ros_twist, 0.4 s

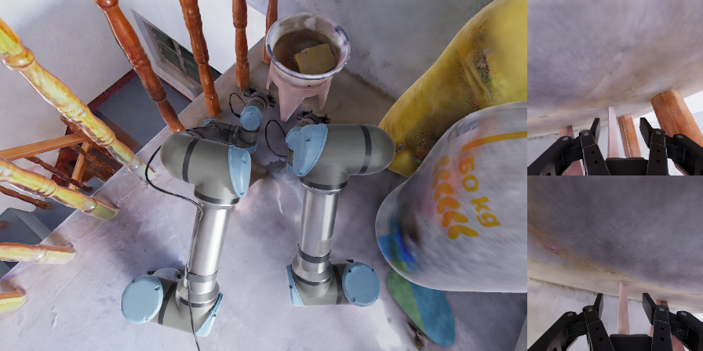R 683 -317 42, 67 -48 -56, 46 87 -18, 62. L 807 -74 47, 80 -19 -56, 34 92 17, 62. Camera 71 5 992, 33 -6 -94, -6 -100 5

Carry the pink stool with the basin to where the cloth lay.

right_twist: {linear: {x: 0.038, y: -0.022, z: -0.011}, angular: {x: 0.00, y: 0.00, z: 0.00}}
right_gripper: {position: 0.062}
left_twist: {linear: {x: 0.032, y: -0.022, z: -0.014}, angular: {x: 0.00, y: 0.00, z: 0.00}}
left_gripper: {position: 0.061}
